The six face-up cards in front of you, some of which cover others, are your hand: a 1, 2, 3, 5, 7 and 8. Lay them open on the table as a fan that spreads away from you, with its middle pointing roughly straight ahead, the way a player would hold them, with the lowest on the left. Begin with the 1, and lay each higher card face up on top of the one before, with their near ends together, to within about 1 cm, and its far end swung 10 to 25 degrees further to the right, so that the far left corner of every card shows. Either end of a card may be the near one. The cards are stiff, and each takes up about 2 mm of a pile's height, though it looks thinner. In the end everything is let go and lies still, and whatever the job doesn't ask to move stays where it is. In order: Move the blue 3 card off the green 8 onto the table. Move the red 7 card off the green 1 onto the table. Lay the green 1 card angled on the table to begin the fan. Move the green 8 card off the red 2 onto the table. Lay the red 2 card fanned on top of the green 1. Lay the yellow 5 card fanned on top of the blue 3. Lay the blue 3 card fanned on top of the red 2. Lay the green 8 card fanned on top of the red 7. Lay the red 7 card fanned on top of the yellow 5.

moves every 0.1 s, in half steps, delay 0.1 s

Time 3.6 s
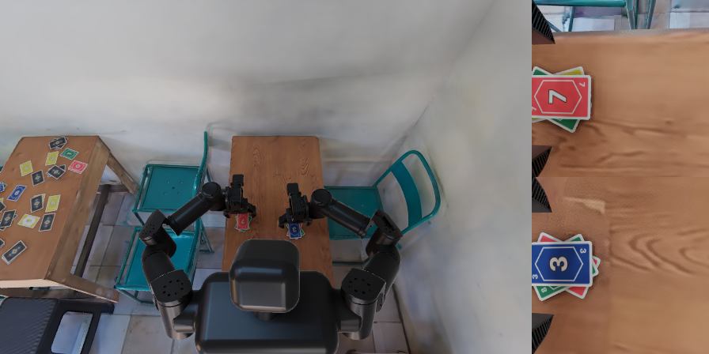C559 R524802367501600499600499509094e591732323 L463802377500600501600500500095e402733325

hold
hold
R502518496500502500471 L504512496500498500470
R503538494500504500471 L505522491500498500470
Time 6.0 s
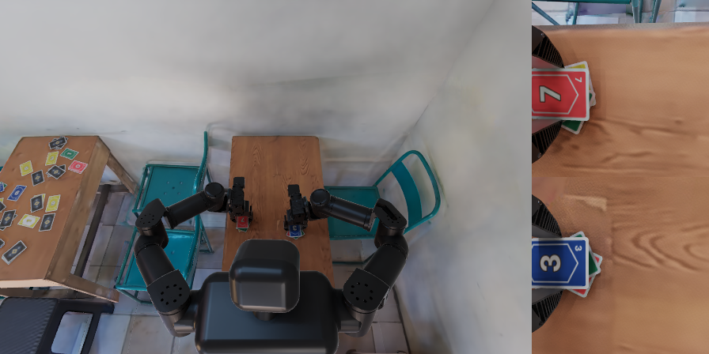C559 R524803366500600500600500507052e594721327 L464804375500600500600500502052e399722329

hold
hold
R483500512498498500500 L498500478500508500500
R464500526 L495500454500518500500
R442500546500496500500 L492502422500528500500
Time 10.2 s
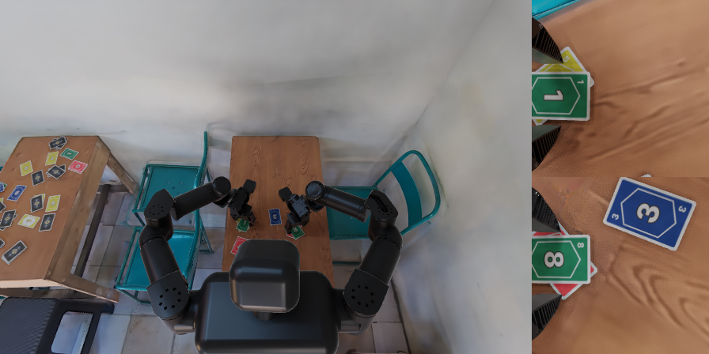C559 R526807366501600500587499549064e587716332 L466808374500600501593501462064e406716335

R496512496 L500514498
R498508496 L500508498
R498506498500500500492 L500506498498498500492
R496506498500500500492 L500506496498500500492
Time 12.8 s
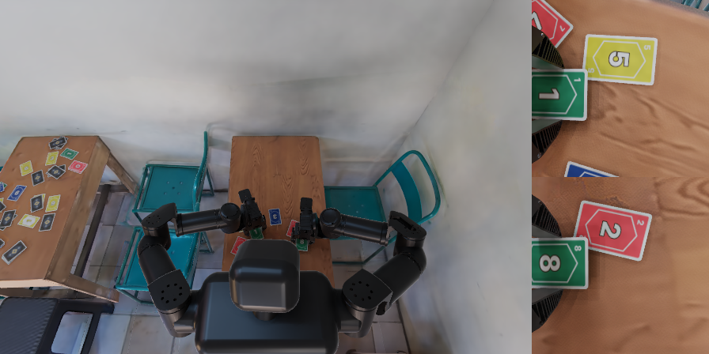C559 R532804349501600500599500484052e606720315 L481805360500600500592500539052e402726329

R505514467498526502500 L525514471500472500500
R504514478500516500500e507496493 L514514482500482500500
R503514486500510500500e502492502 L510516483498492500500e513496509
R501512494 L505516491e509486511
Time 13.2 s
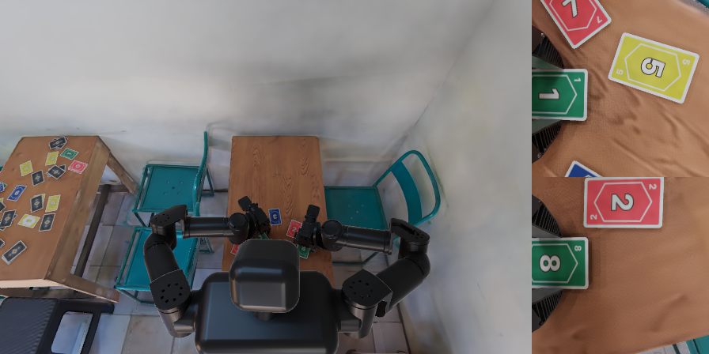C559 R533807343500600500595500467052e609721312 L485807356500600500583500556052e407727330

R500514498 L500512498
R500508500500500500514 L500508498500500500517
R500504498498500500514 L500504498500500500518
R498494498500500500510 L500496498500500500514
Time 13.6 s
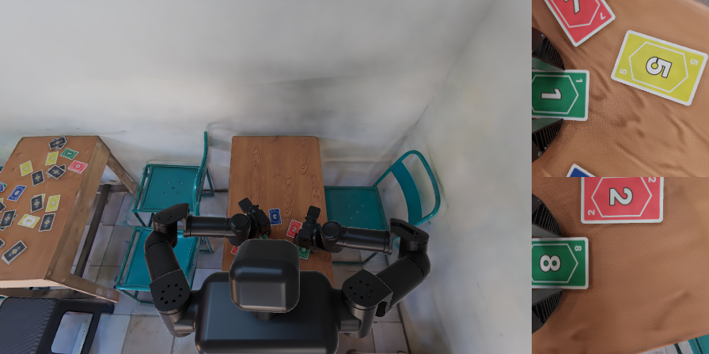C559 R534809343500600500594500466057e609721312 L486809355500600500583500556055e407726332

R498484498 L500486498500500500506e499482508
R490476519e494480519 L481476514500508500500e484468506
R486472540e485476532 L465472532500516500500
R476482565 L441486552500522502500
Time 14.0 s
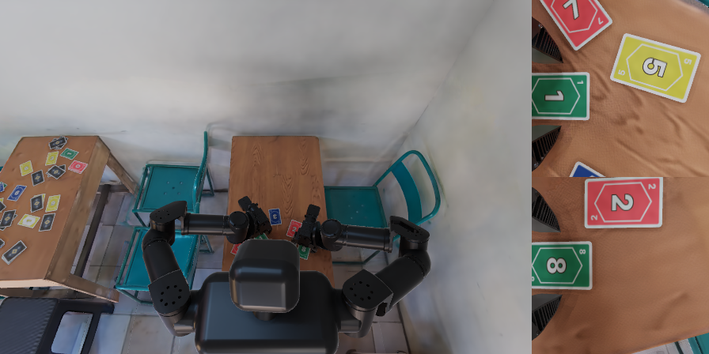C559 R532805345500600499594500466064e608719314 L484806356500600499585500552064e405722332

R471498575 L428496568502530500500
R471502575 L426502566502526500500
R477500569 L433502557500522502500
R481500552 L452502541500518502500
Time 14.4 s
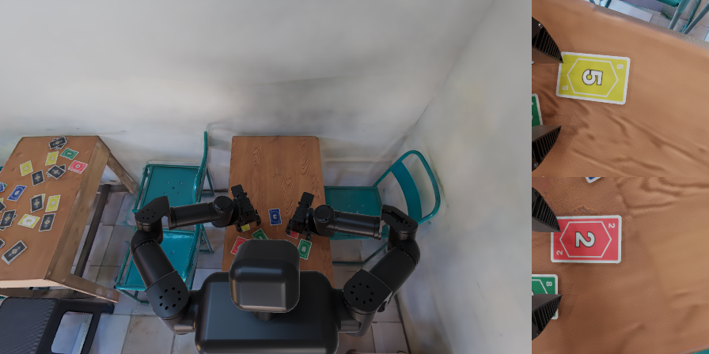C559 R527804358500600500594499466064e601718322 L471805368500600500594500534064e398716330

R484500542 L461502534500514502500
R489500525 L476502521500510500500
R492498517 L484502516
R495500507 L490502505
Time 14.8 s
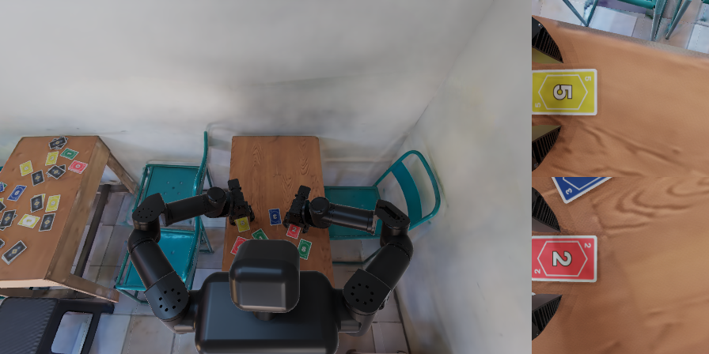C559 R525804366501600500594499466064e596718326 L464805374500600500597500525064e397713330

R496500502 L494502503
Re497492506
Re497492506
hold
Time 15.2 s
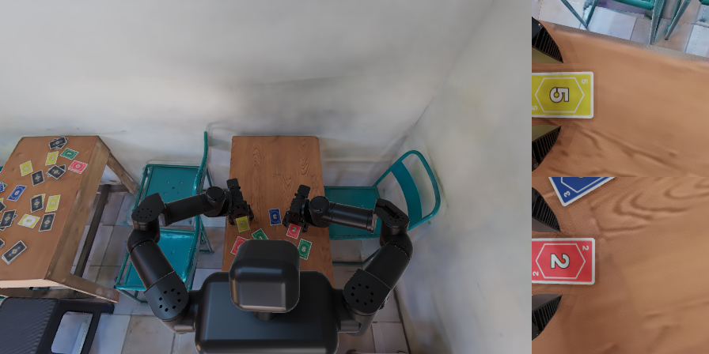C559 R525804366500600500594500466064e596717326 L464805374500600500597500525064e397713330

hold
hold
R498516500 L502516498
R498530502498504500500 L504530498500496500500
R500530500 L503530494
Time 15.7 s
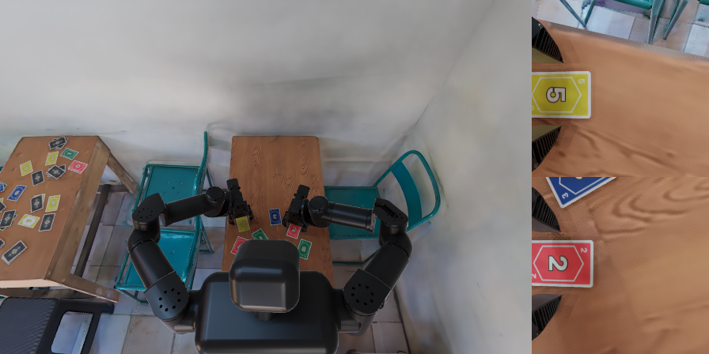C559 R524806367500600500594500466064e595718327 L464806375500600500597500525064e397713330

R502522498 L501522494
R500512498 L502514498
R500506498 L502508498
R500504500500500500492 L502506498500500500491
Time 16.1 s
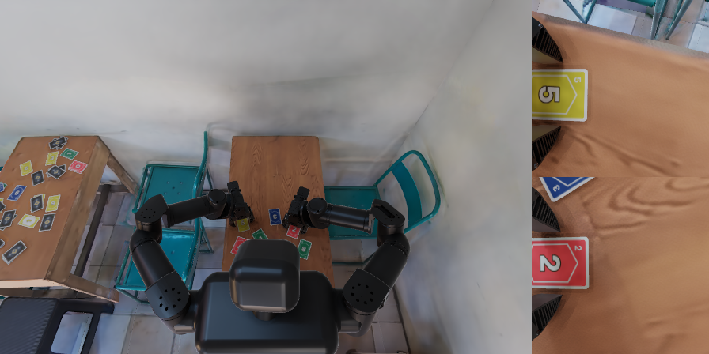C559 R524809366500600499594500465064e594719327 L464810374500600500596500526064e398715330

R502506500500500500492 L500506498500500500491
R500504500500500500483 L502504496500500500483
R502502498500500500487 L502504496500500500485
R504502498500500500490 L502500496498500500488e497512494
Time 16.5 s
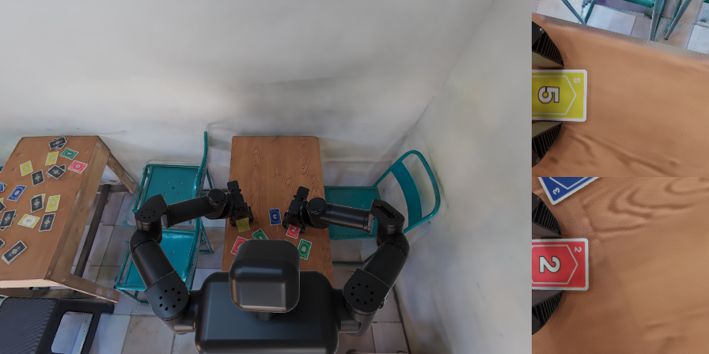C559 R523809367500600500594500465054e594719327 L463809375499600501597500526056e398715330

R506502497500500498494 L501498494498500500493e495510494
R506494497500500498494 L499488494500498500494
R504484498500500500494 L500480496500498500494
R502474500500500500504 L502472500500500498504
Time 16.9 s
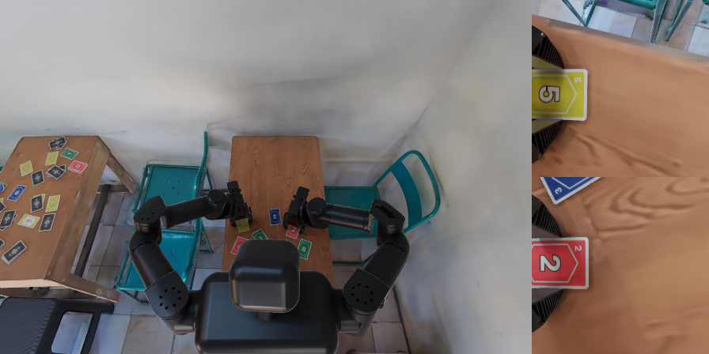C559 R524809366500600500594500465052e594719327 L463808374499600500596501526052e397716330

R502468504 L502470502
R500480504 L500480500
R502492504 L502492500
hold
